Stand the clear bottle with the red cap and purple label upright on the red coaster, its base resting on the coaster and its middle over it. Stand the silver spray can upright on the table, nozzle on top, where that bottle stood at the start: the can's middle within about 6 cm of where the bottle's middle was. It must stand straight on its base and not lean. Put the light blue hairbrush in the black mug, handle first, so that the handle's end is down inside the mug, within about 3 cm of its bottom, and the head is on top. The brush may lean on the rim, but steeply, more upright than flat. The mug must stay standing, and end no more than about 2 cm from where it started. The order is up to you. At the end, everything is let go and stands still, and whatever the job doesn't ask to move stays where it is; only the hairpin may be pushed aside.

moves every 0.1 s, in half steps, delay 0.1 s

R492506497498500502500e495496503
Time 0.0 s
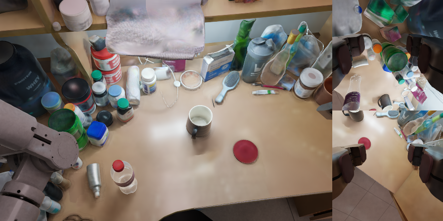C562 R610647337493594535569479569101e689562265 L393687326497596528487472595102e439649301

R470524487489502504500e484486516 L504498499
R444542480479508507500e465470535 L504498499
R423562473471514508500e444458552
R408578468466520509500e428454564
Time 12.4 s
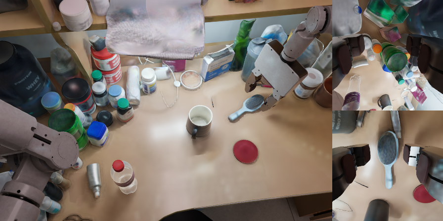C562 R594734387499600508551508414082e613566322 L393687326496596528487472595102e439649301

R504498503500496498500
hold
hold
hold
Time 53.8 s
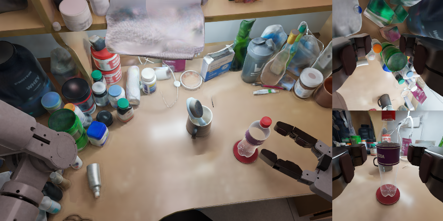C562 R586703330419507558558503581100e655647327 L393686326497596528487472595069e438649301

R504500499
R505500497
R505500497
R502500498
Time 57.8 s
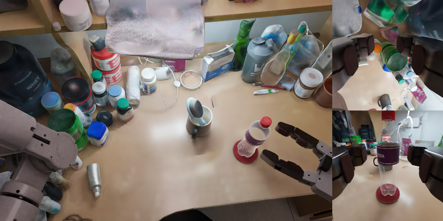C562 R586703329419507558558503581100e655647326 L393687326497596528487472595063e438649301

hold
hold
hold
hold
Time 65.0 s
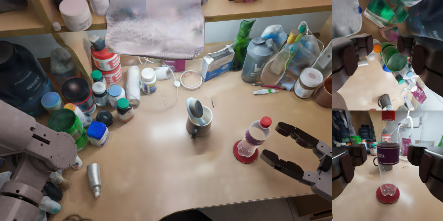C562 R586703329419507558558503581100e655647326 L393687326497596528487472595062e438649301

L500500500500500500507
hold
hold
L498502500500500502500e502504498
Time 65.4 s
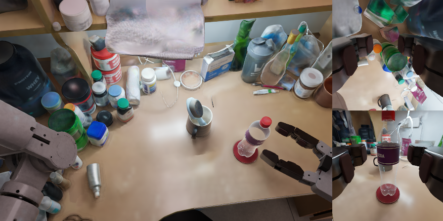C562 R586703329419507558558503581100e655647326 L393687326497596528487472595064e438650301

L492506497499504510500e505518493
L487510494497508518505e506534487
L481514491494512525500e509550479
L481518491493516533506e513562470
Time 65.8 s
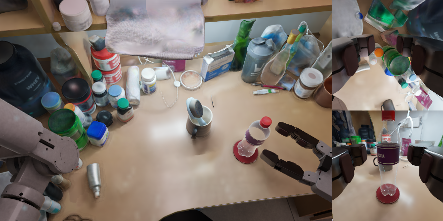C562 R586703329419507558558503581100e655647326 L391688325491596527492473596059e439653300

L483518491492522539500e516574460
L491518491492528541500e515578452
L501516494490532543500e516582444
L512516498490536543500e518582436
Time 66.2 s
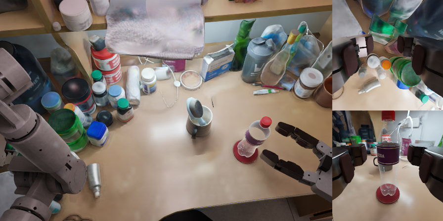C562 R586703329419507558558503581100e655647326 L388691324466591525518480596062e442669290

L526518500490540541507e516580430
L542520500490542539500e513576425
L555522500489542537500e513568423
L561522499489542533500e511560425
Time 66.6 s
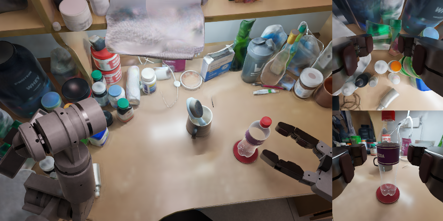C562 R586703329419507558558503581100e655647326 L394694324449580532549497587064e445685276

L565522497490540527500e510550429
L565522495493536523505e507542436
L557520494493530517500e506532446
L545516495494522513506e506522460
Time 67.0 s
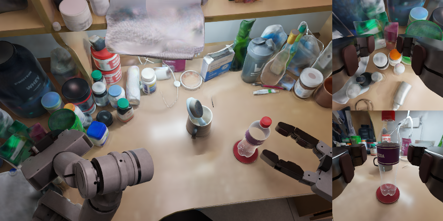C562 R586703329419507558558503581100e655647326 L407699323444572542570514570062e447695263

L529510496497514508500e503512476
L510504497e501504492
hold
hold
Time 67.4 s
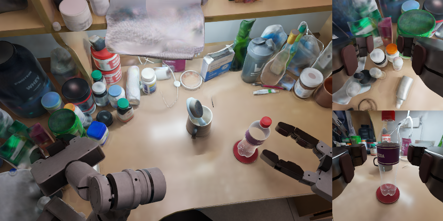C562 R586703329419507558558503581100e655647326 L412700323444570545575518564062e447698258

L502500500500500500507
hold
L500500500500500500505
hold
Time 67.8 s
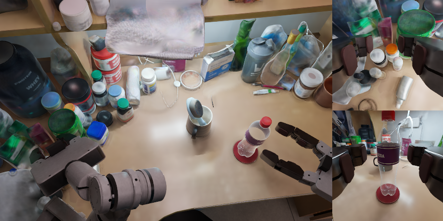C562 R586703329419507558558503581100e655647326 L412700323444570545575518564064e447698258

hold
hold
hold
L500500500500500500506
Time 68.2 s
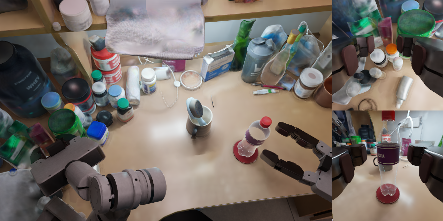C562 R586703329419507558558503581100e655647326 L412700323444570545575518564063e447698258

hold
L500500502500500500506
hold
hold
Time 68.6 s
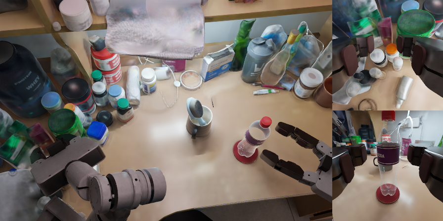C562 R586703329419507558558503581100e655647326 L412700323445570545575518564063e447698258

hold
hold
L500500500500500500505
hold
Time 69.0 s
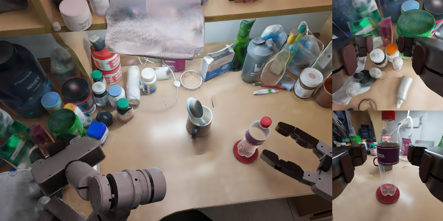C562 R586703329419507558558503581100e655647326 L412700323445570545575518564062e447698258

L515520496492506497500e503502494
L555572486473524490500e513506478
L598620466454542481500e522510459
L622636443447550476506e528510449
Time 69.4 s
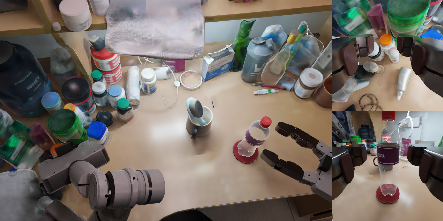C562 R586703329419507558558503581100e655647326 L421711321454578542583522550063e449698255

L619616435455548475500e523508453
L582572449470532481500e515506466
L534528477489512492500e506502485
L507506495
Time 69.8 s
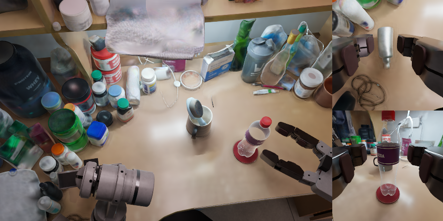C562 R586703329419507558558503581100e655647326 L441731311476593528596519519062e453699247

L498502498500500500505
L500500500
L500500500500500500506
hold
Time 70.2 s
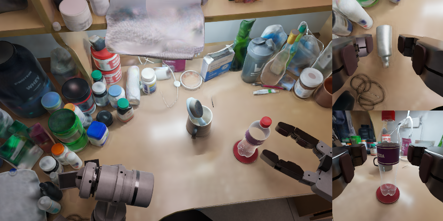C562 R586703329419507558558503581100e655647326 L441731310477593528597519519063e453700247

hold
hold
hold
hold
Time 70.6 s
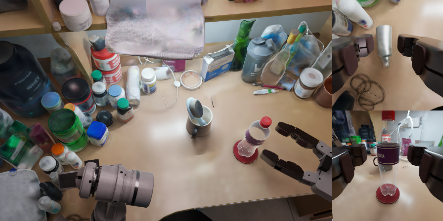C562 R586703329419507558558503581100e655647326 L441731310477593528597519519063e453700247

hold
L500500500500500500506
hold
hold
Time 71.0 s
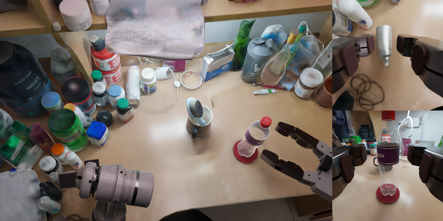C562 R586703329419507558558503581100e655647326 L441731310477593528597519519063e453700247

hold
hold
L500500500500500500505
hold
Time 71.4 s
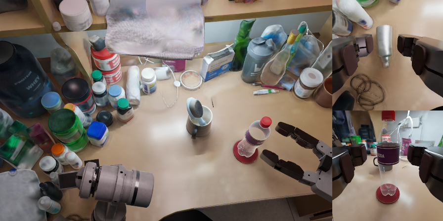C562 R587703329419507558558503581100e655647326 L441731310477593528597519519062e453700247

L500500500500500500506
hold
hold
hold
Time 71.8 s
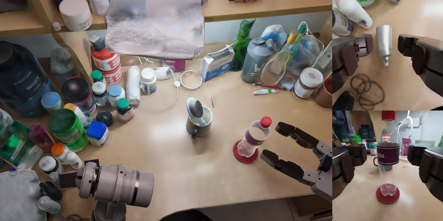C562 R587703329419507558558503581100e655647326 L441731310477593528597519519064e453700247

hold
L500500500500500500505
hold
L498504502500500500506
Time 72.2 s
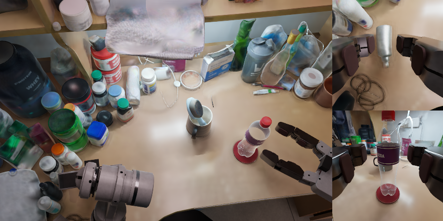C562 R587703329419507558558503581101e655647326 L441731310477593528597519519062e453700247

L495508505
L491514507498500498500
L489520506e505504479
L489524506e506506471
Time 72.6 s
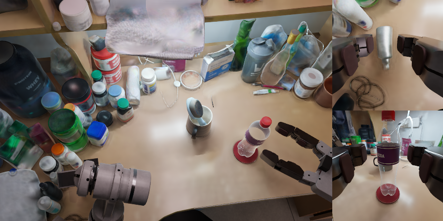C562 R587703329419507558558503581101e655647326 L440733312478593528597518518061e452700246

L493528503498500498507
L493526505
L493524505500498500505
L495516503
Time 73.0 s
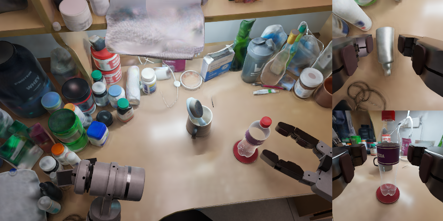C562 R587703329419507558558503581101e655647326 L438738313478594527597517518064e452702241

L496516501
L495518503e503504480
L496516501e507502481
L502512500498498498496
